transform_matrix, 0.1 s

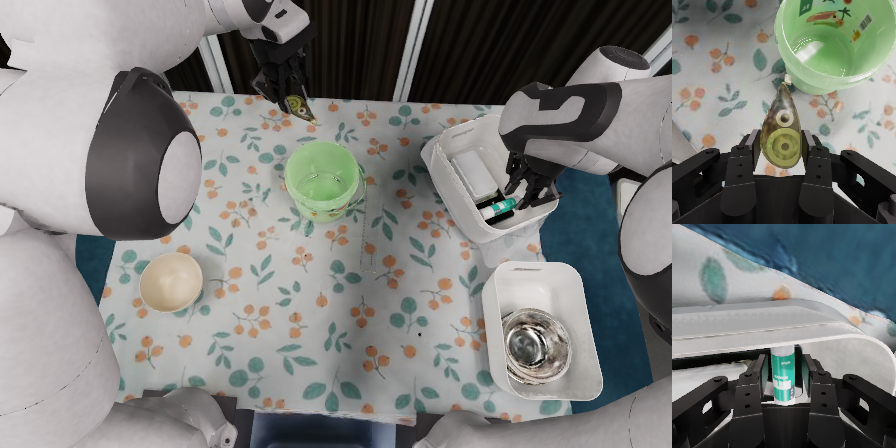R 483 -352 74, -18 5 -98, -89 -43 14, 31. L 616 117 156, -22 -27 -94, -79 62 1, 36. Camera 80 7 838, 37 1 -93, 8 -100 2
right matrix: 0.417 -0.891 -0.181 0.483 -0.900 -0.432 0.053 -0.352 -0.126 0.141 -0.982 0.074; gripper: 0.031
left matrix: -0.579 -0.786 -0.216 0.616 -0.740 0.618 -0.266 0.117 0.342 0.006 -0.940 0.156; gripper: 0.036

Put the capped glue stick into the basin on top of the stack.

right matrix: 0.419 -0.890 -0.182 0.485 -0.899 -0.434 0.053 -0.352 -0.127 0.142 -0.982 0.077
left matrix: -0.575 -0.790 -0.215 0.614 -0.743 0.614 -0.267 0.115 0.343 0.006 -0.939 0.157; gripper: 0.000
